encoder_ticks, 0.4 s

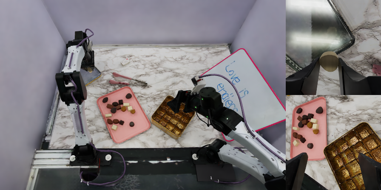R joints 38 44 40 -23 0 28, 212 -119 209, 71 55 -45, 37 -83 -43, 88. L joints 5 133 123 -58 -1 1, 509 359 85, 37 5 -93, 9 -100 -2, 31. Camera -176 45 953, 50 0 -87, -1 -100 0
2477,2547,2506,1789,2053,2370,88,2105,3565,3452,1391,2042,2055,31

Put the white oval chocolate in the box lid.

2477,2547,2506,1789,2053,2370,88,2128,3665,3497,1423,2069,2099,20
